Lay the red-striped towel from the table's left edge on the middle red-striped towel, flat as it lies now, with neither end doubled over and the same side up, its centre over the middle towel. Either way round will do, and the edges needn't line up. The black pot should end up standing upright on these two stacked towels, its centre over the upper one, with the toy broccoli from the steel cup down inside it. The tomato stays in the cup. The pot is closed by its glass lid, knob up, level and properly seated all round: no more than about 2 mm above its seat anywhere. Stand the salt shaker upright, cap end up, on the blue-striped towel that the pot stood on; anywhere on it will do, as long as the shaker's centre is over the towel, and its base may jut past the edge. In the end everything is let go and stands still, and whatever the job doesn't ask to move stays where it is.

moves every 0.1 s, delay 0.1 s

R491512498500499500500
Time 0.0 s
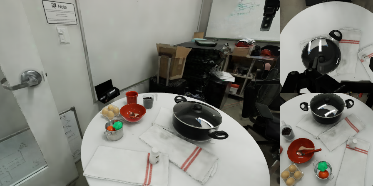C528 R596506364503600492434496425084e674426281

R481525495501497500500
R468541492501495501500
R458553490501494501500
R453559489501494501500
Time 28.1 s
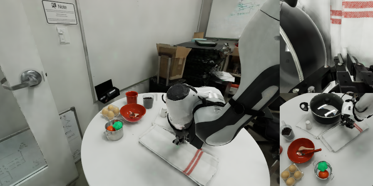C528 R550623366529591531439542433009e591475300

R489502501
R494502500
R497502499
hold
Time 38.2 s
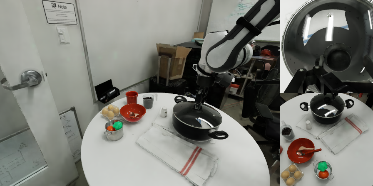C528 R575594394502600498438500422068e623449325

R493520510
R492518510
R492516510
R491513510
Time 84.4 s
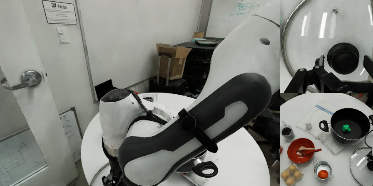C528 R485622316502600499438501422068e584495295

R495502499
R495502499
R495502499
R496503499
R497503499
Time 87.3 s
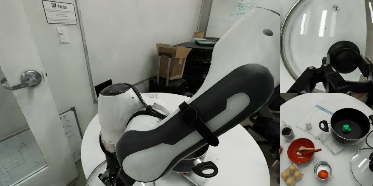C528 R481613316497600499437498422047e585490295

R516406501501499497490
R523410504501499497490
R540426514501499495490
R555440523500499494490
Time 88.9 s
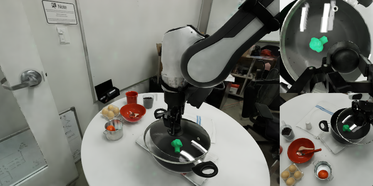C528 R536590349512599493437502423047e609451307

R531492517
R517488509
R507484503
R502481501501498502490
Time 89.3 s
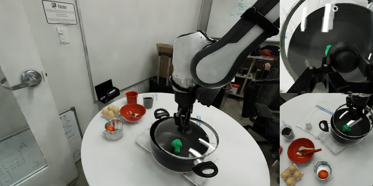C528 R543593353512599493437502423047e611450309

R501481501
R501481501
R502484501
R503489501
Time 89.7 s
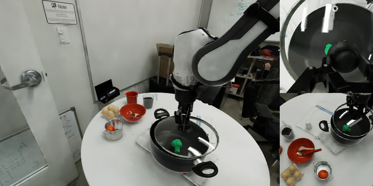C528 R543589353511599494438502422047e613448309

R503495500
hold
R500503500
R499503501
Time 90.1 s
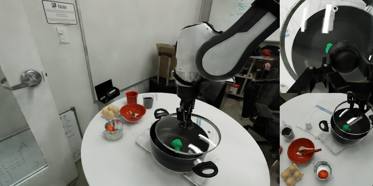C528 R544587353510599494438502421047e614446308

R498503501
R498502501
R498502501
R495510502
R493517502
R490518504
R485517506
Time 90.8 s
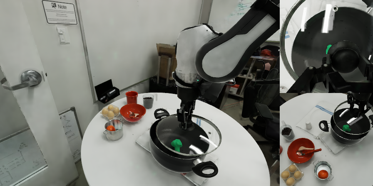C528 R545589352511599494438502421047e613447308

R481512508
R479507509
R478505509
R479504509
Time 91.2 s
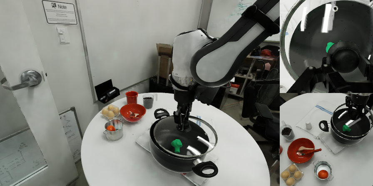C528 R541591355511599495439503421047e611450309

R482505507499501502490
R485507505500501503490
R489509503500501504490
R491511503502501507490
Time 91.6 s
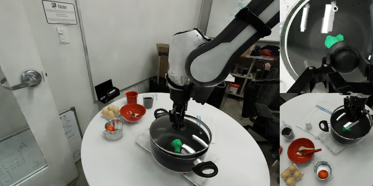C528 R538592356509599496439503421047e609451309

R493513502503501508490
R495514500503501509490
R496514499502501508490
R495512500501501506490
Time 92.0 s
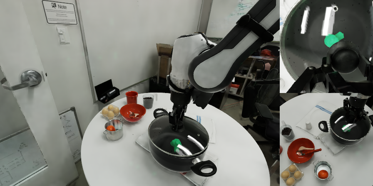C528 R537595357504600499438502421047e609452309

R495509500500500504490
R494506501500500503490
R494506501500500503490
R494505501500500503490
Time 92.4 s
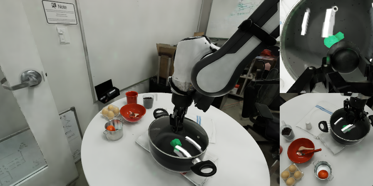C528 R538595356502600500438501421047e609452309

R494505501500500503490
R494505501
R495505501
R496504501
R497503500
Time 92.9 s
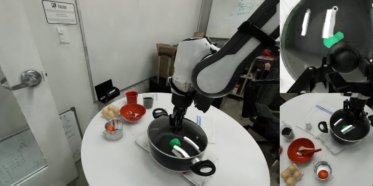C528 R537596357500600500438500421047e609452310

R497503500
R497503499
R498503499
R498503499
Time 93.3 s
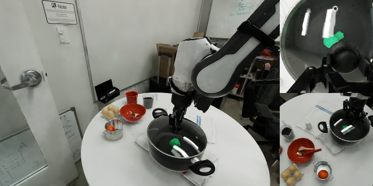C528 R537596357500600500438500421047e609452310

R498503499
R499503499
R499503499500500500520
R499503499500500500520
R499503499500500500520
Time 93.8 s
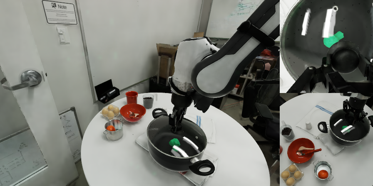C528 R536596357499600500438499422054e609452310

R502503498499500499513
R504502499
R504501500
R503500500
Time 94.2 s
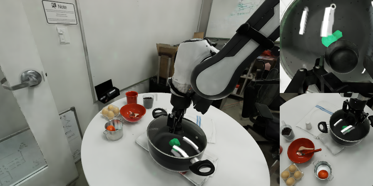C528 R535597357498600500438499422067e609453310

R503499500
R502499500
R502499499
R502499499
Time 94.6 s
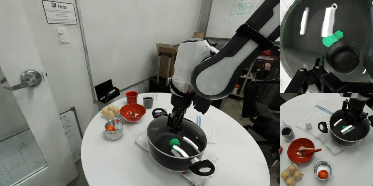C528 R536597357499600500438499422067e609453311

R502499499
R501487499
R501476500
R501457500
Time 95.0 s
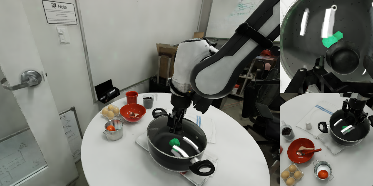C528 R536596357499600499438499422067e610452310

R503441500
R505435499
R507436498
R509455498
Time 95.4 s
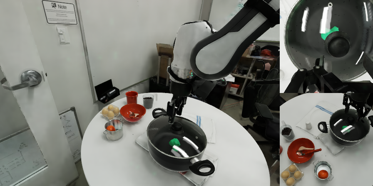C528 R534581357498600497438497422067e615447308

R510475497502500498500
R512491498503500498500
R512499498503500498500
R511500498503500498500
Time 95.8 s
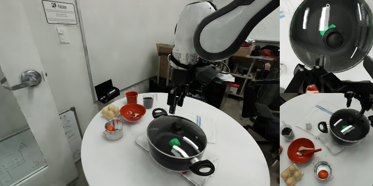C528 R534575357498600497438496422067e618443307

R509499499503500498500
R507497499503501499500
R504496499
R502496500
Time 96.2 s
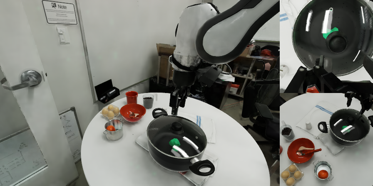C528 R536575357501600499438499421067e619442306

R500497500
hold
hold
R499502501
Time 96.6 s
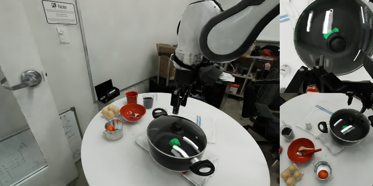C528 R536574356500600500438500422067e620442305

R499502501
R499501501
R499501501
R499501501
R499501501
R499501501
hold
R499501501
R499501501
hold
R499501501
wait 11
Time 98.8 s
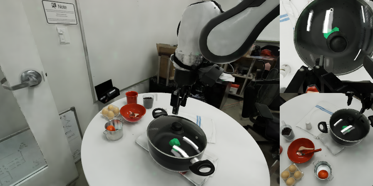C528 R536574357500600500438500422067e619442306

done
